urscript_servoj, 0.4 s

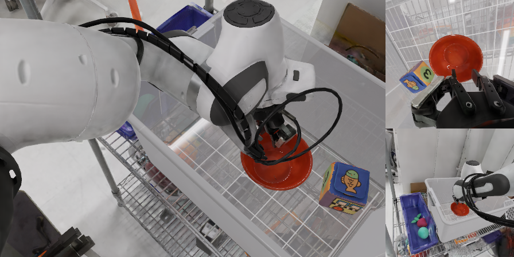R joints 17 52 -19 -80 5 140 12, 770 5 129, 17 -18 -97, 16 98 -15, 39. Camera 381 -173 829, 35 37 -86, 73 -69 0
servoj([0.3011, 0.9146, -0.3278, -1.4014, 0.0860, 2.4440, 0.2085])
rq_move(143)

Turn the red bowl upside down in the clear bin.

servoj([0.2835, 0.9127, -0.2509, -1.3466, 0.0246, 2.3230, -0.0462])
rq_move(141)
